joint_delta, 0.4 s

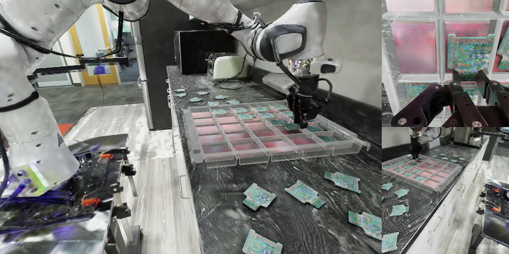R joints 7 52 -15 -71 14 131 -6, 798 -51 45, 17 -2 -98, 10 100 -1, 29. Camera 334 -521 324, 17 88 -45, 98 -21 -3

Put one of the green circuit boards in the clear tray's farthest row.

R499503505478505533488471
